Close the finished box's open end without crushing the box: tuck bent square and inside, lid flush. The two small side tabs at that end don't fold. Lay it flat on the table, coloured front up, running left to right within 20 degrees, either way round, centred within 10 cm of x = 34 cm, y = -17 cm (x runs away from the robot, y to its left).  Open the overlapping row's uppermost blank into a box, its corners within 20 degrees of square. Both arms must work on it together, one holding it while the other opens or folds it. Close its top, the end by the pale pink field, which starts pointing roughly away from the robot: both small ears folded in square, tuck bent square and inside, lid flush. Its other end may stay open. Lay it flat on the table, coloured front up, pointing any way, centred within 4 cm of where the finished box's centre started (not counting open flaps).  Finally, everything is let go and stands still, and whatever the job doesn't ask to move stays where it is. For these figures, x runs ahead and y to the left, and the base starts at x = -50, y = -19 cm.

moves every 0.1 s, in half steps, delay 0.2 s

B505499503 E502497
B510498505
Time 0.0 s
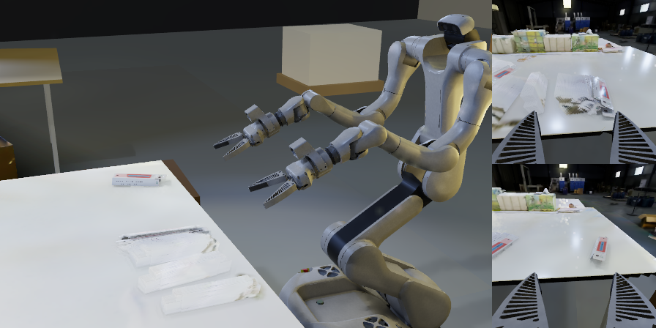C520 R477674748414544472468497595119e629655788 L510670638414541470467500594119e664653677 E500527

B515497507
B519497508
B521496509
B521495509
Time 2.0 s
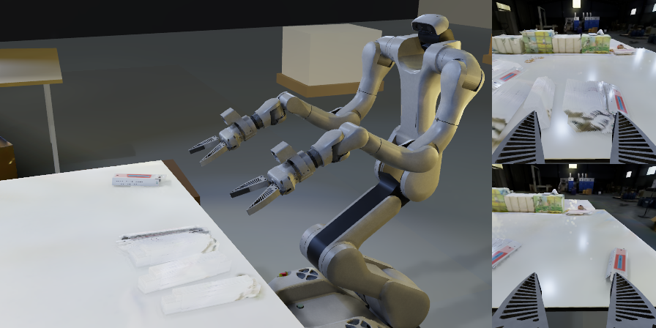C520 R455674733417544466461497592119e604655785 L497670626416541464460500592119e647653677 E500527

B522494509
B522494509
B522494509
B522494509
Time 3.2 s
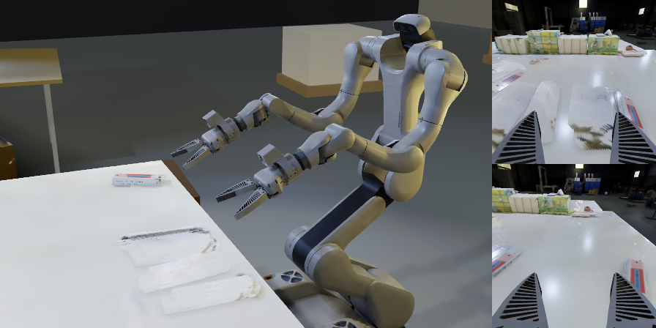C520 R441674723418544462457497590119e587655782 L488670618418541459456500590119e635653676 E500527

B522495508
B522495508
B522494508
B521494509
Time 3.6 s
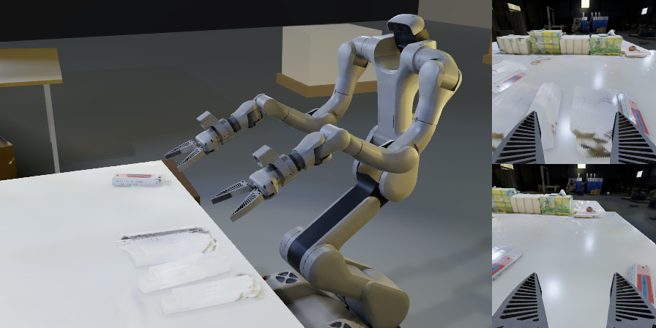C520 R436674719419544461455497589119e581655780 L484670615419541458454500589119e631653676 E500527

B521494509
B521494509
B521494508
B522494508
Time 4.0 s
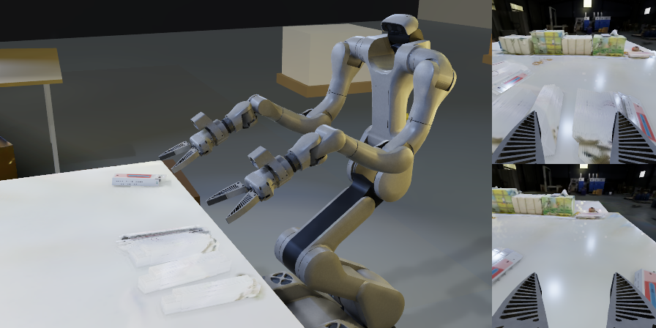C520 R432674715420544459454497589119e575655779 L482670612420541457453500588119e627653675 E500527

B522494509
B522494509
B522494509
B521494508
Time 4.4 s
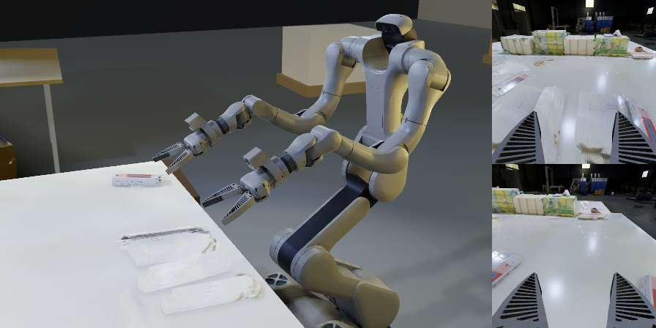C520 R427674712420544458452497588119e570655777 L479670609420541455451500587119e623653675 E500527

B521494508
B521494508
B521494509
B522494509
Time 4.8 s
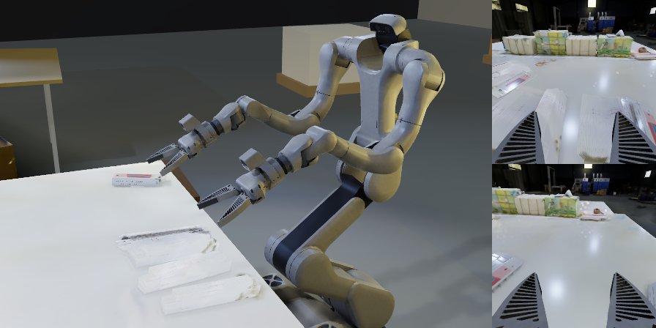C520 R422674708421544457451497587119e564655776 L476670606421541454450500587119e620653674 E500527

B522494509
B522494508
B521494508
B521495509
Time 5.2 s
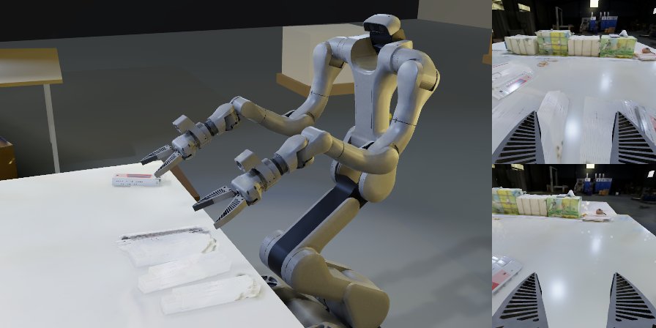C520 R418674704422544455449497586119e558655774 L473670603422541453448500586119e616653673 E500527

B521495509
B521495509
B522495508
B522495508
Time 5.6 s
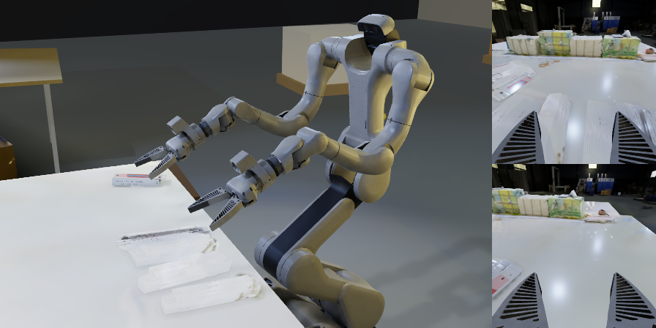C520 R414674700423544454448497585119e553655773 L470670600423541451447500585119e612653673 E500527

B522495508
B522495509
B522496509
B522496509
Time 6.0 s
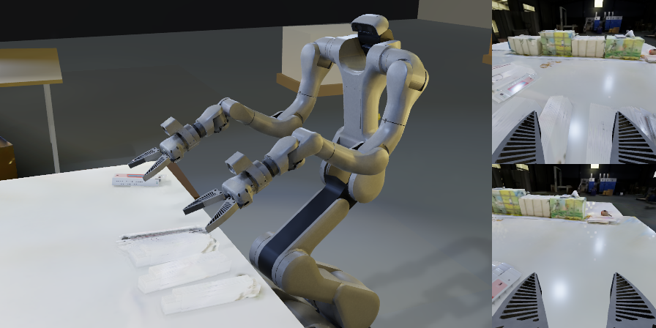C520 R409674696423544453446497584119e547655771 L468670597423541450446500584119e608653672 E500527

B522496508
B522496508
B522497508
B522497509
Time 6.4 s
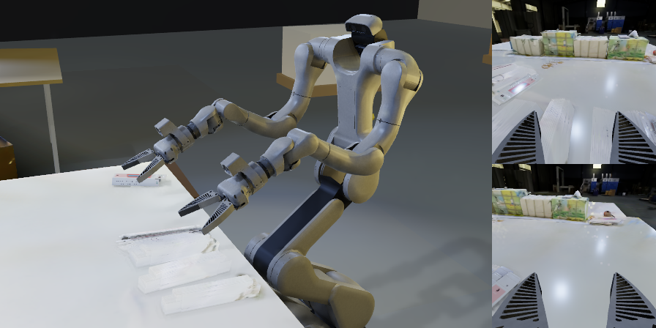C520 R405674692424544451445497583119e542655769 L465670594424541449444500583119e604653671 E500527

B522497509
B522497509
B522497508
B522498508
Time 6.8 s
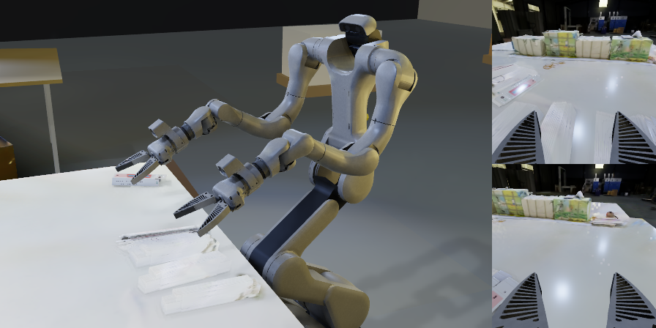C520 R400674688425544450444497583119e536655768 L462670591425541448443500582119e600653671 E500527

B522498508
B522498508
B522498509
B522497509
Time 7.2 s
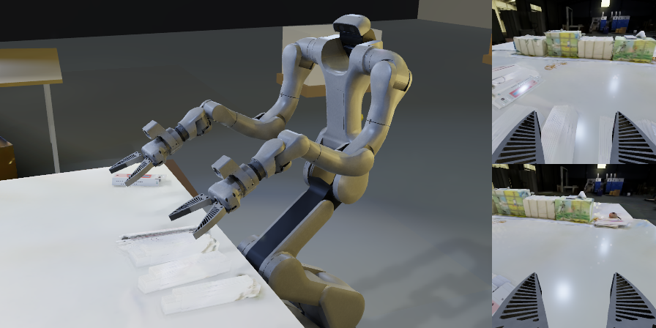C520 R396674683426544449442497582119e531655766 L460670588426541446442500581119e596653670 E500527

B518498506
B513499504
B508500502
B505501501
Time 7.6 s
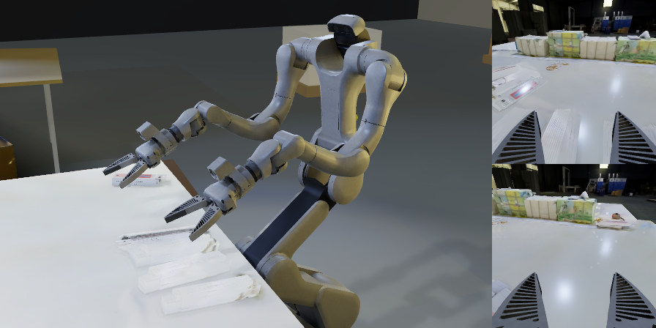C520 R393674679427544448441497581119e526655764 L457670584427541445440500580119e592653669 E500527

hold
hold
hold
R502502531502506497465
R503506561502512494465
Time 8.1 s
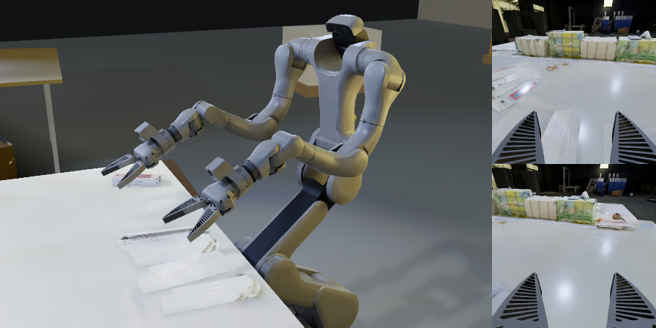C520 R392674679427544448441497581119e525655763 L457670584427541445440500580119e591653668 E500527

R503508574502516494484
R509512573503516492500
R508512575503516492500
R505512575503516492500
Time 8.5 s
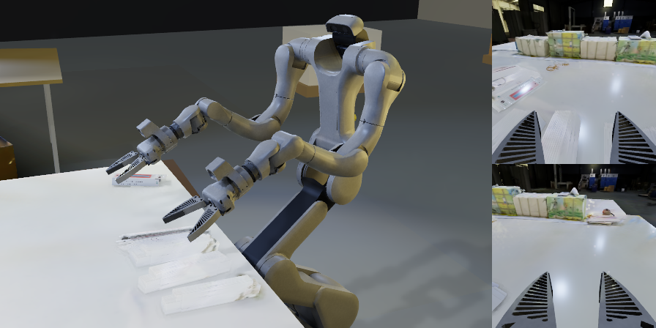C520 R392674690424547454447498585082e527656764 L457670584427541445440500580119e591653668 E500527

R505514575505518494500
R506514576505518494500
R508514575503516492500
R506514576504518491500
